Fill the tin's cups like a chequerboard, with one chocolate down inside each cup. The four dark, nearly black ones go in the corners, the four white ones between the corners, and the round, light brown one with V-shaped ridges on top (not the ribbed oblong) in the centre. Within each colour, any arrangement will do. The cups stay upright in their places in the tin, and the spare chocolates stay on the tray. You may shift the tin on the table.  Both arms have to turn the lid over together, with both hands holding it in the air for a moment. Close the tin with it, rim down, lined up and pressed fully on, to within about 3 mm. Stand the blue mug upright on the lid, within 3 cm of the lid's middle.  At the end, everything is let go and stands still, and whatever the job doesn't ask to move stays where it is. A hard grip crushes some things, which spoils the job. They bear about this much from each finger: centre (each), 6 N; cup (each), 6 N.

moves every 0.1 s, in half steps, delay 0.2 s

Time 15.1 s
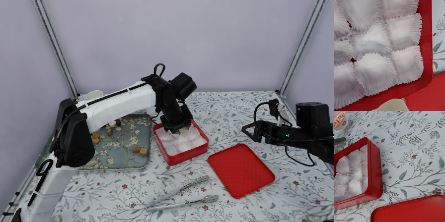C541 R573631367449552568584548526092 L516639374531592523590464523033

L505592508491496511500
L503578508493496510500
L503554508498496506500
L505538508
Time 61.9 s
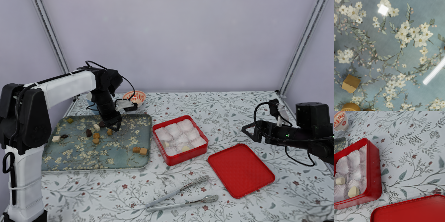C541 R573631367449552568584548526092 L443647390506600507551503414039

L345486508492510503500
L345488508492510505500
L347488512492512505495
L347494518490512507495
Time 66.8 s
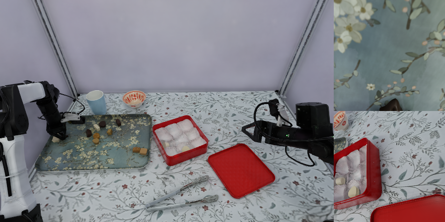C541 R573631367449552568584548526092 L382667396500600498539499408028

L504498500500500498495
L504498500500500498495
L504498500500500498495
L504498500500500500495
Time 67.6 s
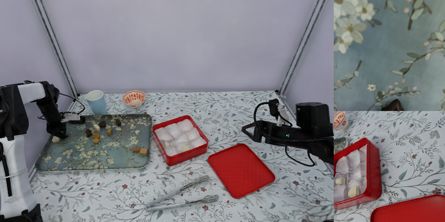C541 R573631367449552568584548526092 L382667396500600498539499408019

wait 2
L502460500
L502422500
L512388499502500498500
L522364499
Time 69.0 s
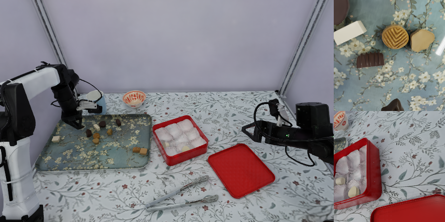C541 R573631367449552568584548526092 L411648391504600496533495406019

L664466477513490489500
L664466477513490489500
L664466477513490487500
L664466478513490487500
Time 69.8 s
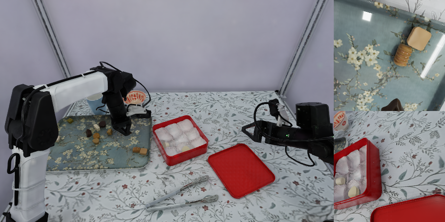C541 R573631367449552568584548526092 L463644379512599498528495404019

L658492480503492490500
L648488477503492490500
L612500477498490496500
L582514479496490500500
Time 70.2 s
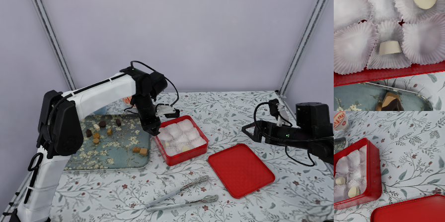C541 R573631367449552568584548526092 L487644377517599501527497404019

L539536480492490505500
L515548483489492509500
L503548486491492511500
L503548486493494510500
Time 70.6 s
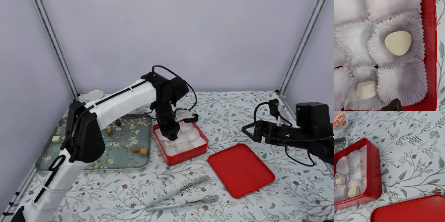C541 R573631367449552568584548526092 L504647372518598499527494404019

L503546484493496510500
L503544484495496508500
L509532491498498506500
L508524495
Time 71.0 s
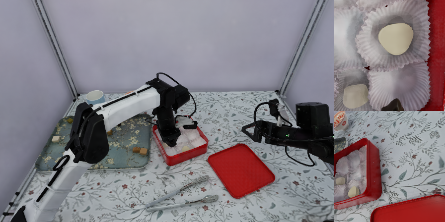C541 R573631367449552568584548526092 L503654370513599494530491405019

L510510503
L510500505
L510494507506498496500
L510494507506498496500
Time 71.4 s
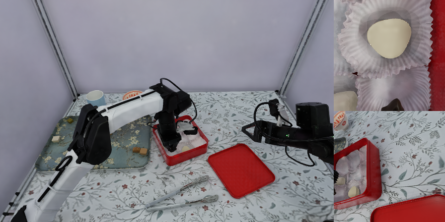C541 R573631367449552568584548526092 L503658368510599492530489405019

L510494507506498496500
L506494504
L504494504
L500494504
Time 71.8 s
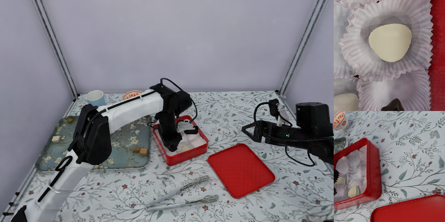C541 R573631367449552568584548526092 L504658369511599493531490405019

L498492504
L498492502
L496492502
L498490502
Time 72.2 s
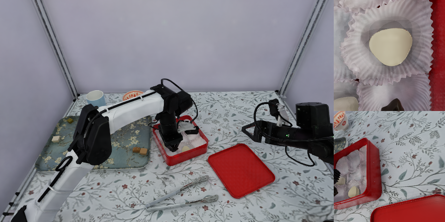C541 R573631367449552568584548526092 L504659369511599493531490405019

L500486502
L502484502
L502486502
L502490502
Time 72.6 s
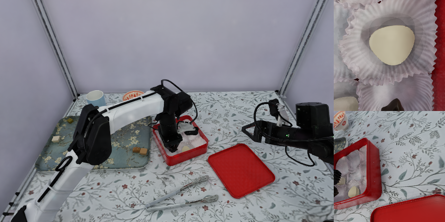C541 R573631367449552568584548526092 L504660369510599493531490405019

hold
hold
hold
L498508500498500502500
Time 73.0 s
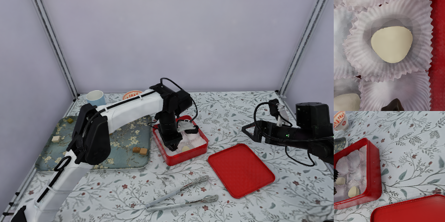C541 R573631367449552568584548526092 L504658369511599494531491405019

L496516498496500504500
L494524496496500506500
L492532495494500506500
L490540493492500507500
L489548491491500509500
L487556489489500511500
L485564489489500513500
L485564489489500513500
L485564489489500511500
L485562489489500511514
L487558489489500511509
L490552493491500509505
L490550493491500509500
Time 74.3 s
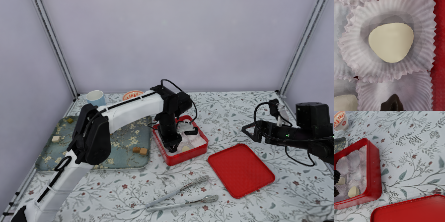C541 R573631367449552568584548526092 L503659369510599493531490406027

L492546493492500507500
L494530496494500506500
L498510498
hold
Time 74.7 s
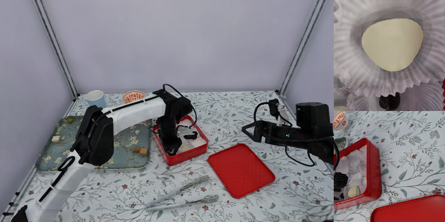C541 R573631367449552568584548526092 L503664368507599490532489406028

hold
L504472502504500494500
L508444505509502491500
L510418507513502485500
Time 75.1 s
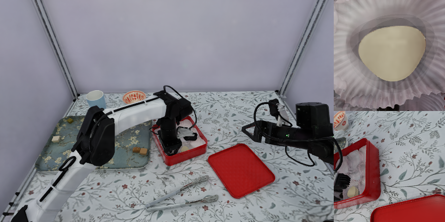C541 R573631367449552568584548526092 L502666368506599490532488406028

L511394509517502481500
L509364511522498475500
L505348512524496473500
L473372520523480477500
L446402527521464481500
L411440536517446489500
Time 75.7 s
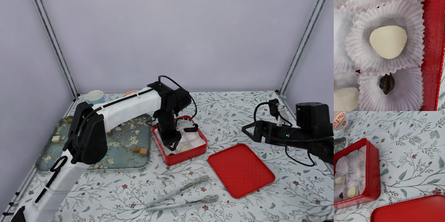C541 R573631367449552568584548526092 L503653368514599496531492405028

L398456558521432489500
L393462569523426489500
L393464567525424490500
L395462567525424490505
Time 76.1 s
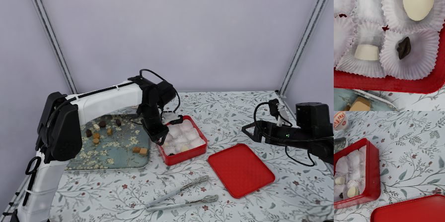C541 R573631367449552568584548526092 L489648370514599502552495414028

L396462565525424490505
L392462563525424492505
L388466561525424492500
L384466559524424494500
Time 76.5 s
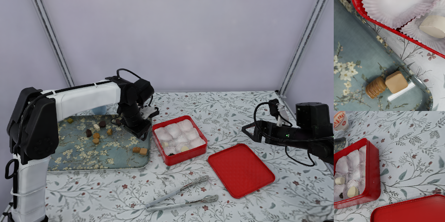C541 R573631367449552568584548526092 L472648376511599511578498437033

L384468559524422496500
L382468559524422496500
L380470556524422498500
L376470552524424498505
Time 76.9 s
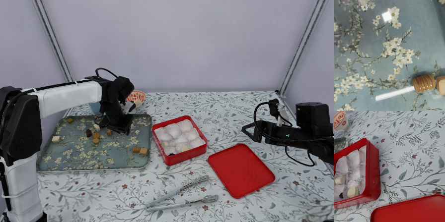C541 R573631367449552568584548526092 L454648383505598519595501469034

L376470552524424500505
L379474550524424500505
L379480548522426499500
L401494540520440501500
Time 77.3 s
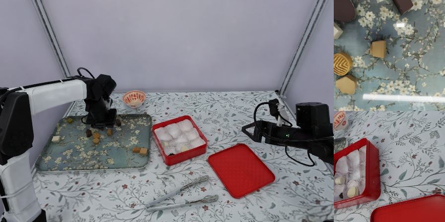C541 R573631367449552568584548526092 L436648389496597523600502505039

L424510531518452501500
L457526521516470503500
L477536515512482503500
L483524515512488503500
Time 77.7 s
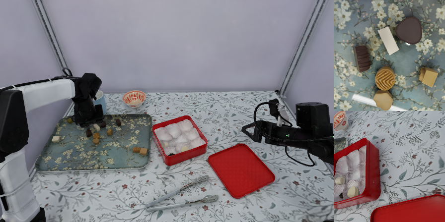C541 R573631367449552568584548526092 L423649393490596526595501532040

L485510517512492503500
L485500517510492503500
L485494515510494503500
L485496511508494505500
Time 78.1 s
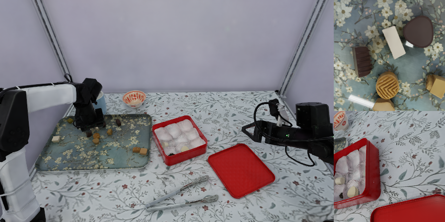C541 R573631367449552568584548526092 L422654393489596527594501535040

L483496511508494505500
L485496509506494504500
L488496505504496502500
L494496504
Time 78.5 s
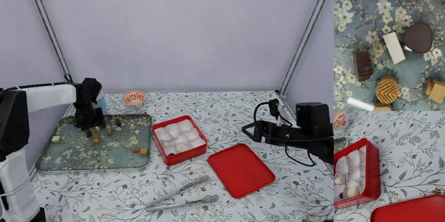C541 R573631367449552568584548526092 L421654394488595528593501537040

hold
hold
L502496498
L502496498
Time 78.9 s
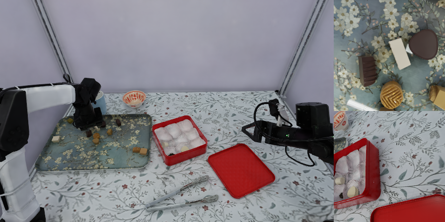C541 R573631367449552568584548526092 L420654395487595529592501538040

L502496498
L502496498
L502496498
L502496498
L502496498
L502496498
L502496498
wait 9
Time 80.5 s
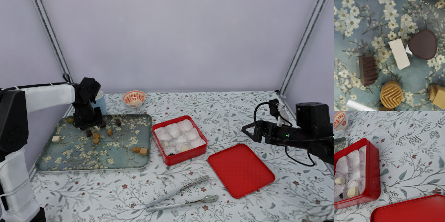C541 R573631367449552568584548526092 L420653395487594530592501538040

hold
L500520500
L500536502
L500544504
L503544510
L503540516
L503542516
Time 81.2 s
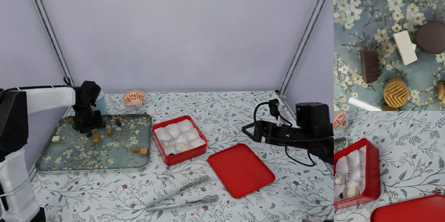C541 R573631367449552568584548526092 L420656393486595528592502538040

L503540514
L503542514
L503544510
L503548510
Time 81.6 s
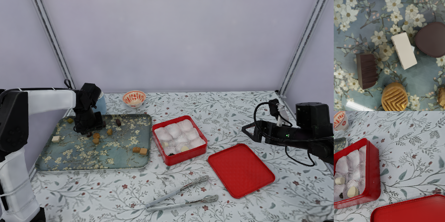C541 R573631367449552568584548526092 L420658394487594530592501538040

L501548508
L501544508
L501536508
L501530510
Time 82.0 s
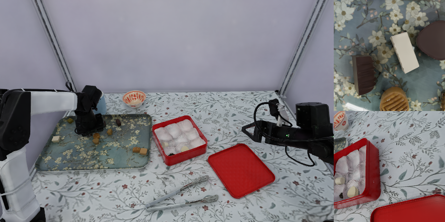C541 R573631367449552568584548526092 L420661394487594530592501538040

L501528508
L501530508
L501530508498500500486
L502526506498500500486
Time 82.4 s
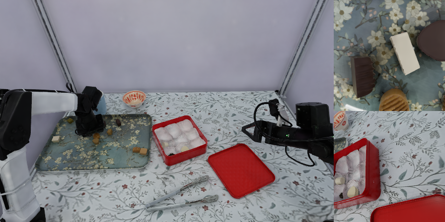C541 R573631367449552568584548526092 L420662394487594531592500538040

L502514504500500500491
L502504502
L502504504
L502504502
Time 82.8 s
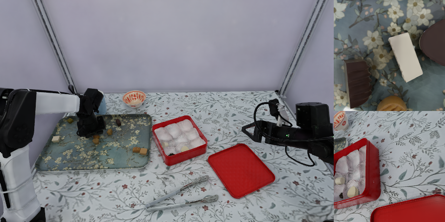C541 R573631367449552568584548526092 L420665395487595530592501538028

L502504502
L500504502
L500504502
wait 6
L502466502
L502428502
L512394501500502500500
L522362501502504498500
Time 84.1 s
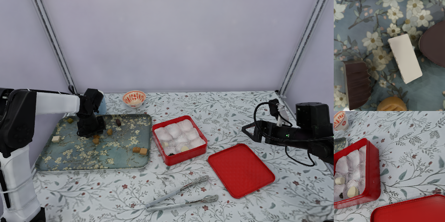C541 R573631367449552568584548526092 L420665395487595530592501538028

L553370493502512498500
L582386477502518496500
L622414466502528496500
L647434463502532494500
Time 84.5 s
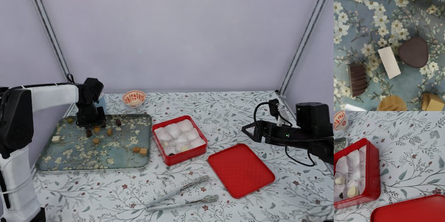C541 R573631367449552568584548526092 L424654398488594531593500536028

L656440468505534492500
L660442476505534490500
L658454480505532492500
L656468478500532494500
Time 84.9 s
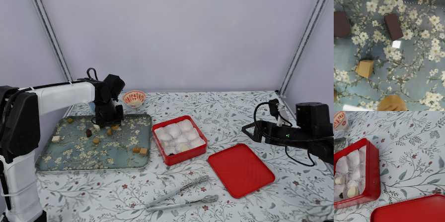C541 R573631367449552568584548526092 L444649394495594534598499520028

L654474474500532494500
L652470472500534494500
L652464474502534494500
L652462474502536494500
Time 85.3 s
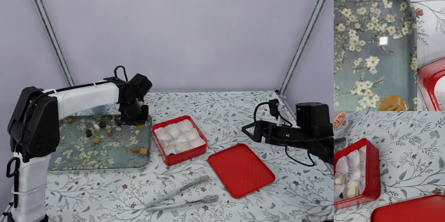C541 R573631367449552568584548526092 L474647393507593537600494498028

L642464475502534496500
L628468472500534498500
L592486474496528502500
L564500474493522508500
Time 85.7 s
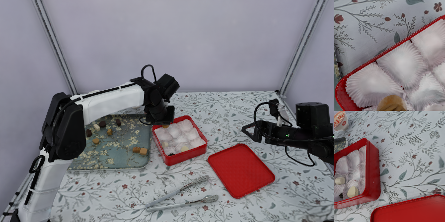C541 R573631367449552568584548526092 L500645391518591538598489481028

L526520476489514511500
L506530476489510515500
L489532477489506515500
L491526481489506513500
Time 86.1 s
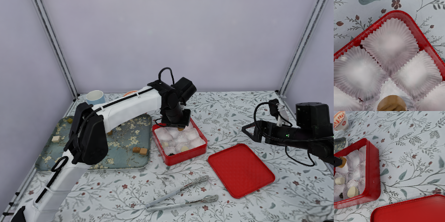C541 R573631367449552568584548526092 L512650390520591535595489472028

L497516484493506510500
L499510484493506508500
L499494484496506506500
L499482484498506504500
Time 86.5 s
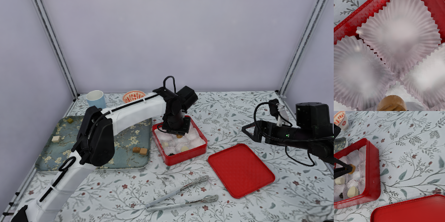C541 R573631367449552568584548526092 L511659389515594530596494472028

L499474486498506504500
L499476486498506504500
L499476486498506502500
L499476486
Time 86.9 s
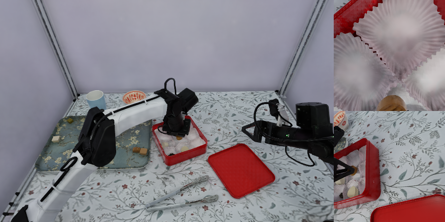C541 R573631367449552568584548526092 L511661389514595529596495472028

L499476486
L499476490
L498474496
L500474502
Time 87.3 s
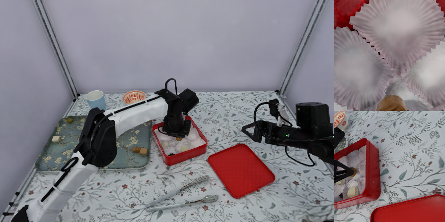C541 R573631367449552568584548526092 L511661388513595528596496471028

L502476504
L504476504
L504476506504498496500
L502478506
